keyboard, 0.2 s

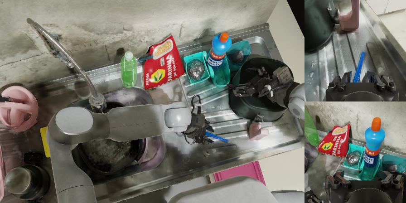R 293 1022 396, -39 77 50, 79 1 61, 89. L 234 1224 229, 58 81 -5, -9 0 -100, 41. Camera 1238, 0 96 29, 100 0 0

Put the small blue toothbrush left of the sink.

L> x6
